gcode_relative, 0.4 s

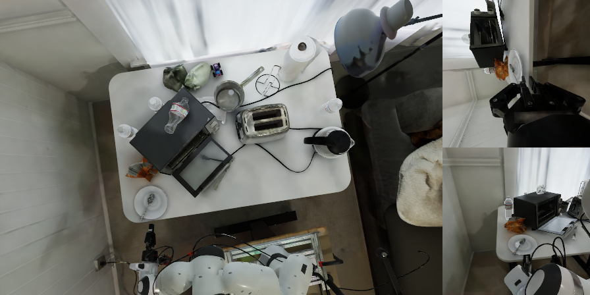R 277 575 20, 93 -16 -33, -32 5 -95, 13. Camera 502 172 1474, 7 -2 -100, -20 -98 0

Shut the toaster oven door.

G91 G1 X-7.8 Y-69.0 Z13.8 A0.3 B2.6 C5.0 S0.5
